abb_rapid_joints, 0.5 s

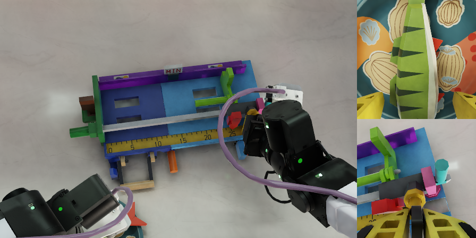R joints 27 73 37 -9 13 28, 327 -184 109, 72 11 -68, -3 -98 -20, 11. L joints -53 72 42 -53 1 7, 122 138 55, 4 -8 -100, -87 -49 0, 65. Camera 3 2 859, 40 -5 -91, -3 -100 4
T_ROB_R: MoveAbsJ [27.2,72.6,37.2,-9.0,12.9,28.4], vmax, fine, tool0;
T_ROB_R: g_MoveTo 11.1;
T_ROB_L: MoveAbsJ [-53.5,72.4,41.7,-53.3,0.6,7.2], vmax, fine, tool0;
T_ROB_L: g_MoveTo 65.5;

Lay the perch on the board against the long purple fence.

T_ROB_R: g_MoveTo 8.2;
T_ROB_L: MoveAbsJ [-53.5,74.1,39.6,-48.5,0.6,7.3], vmax, fine, tool0;
T_ROB_L: g_MoveTo 66.0;
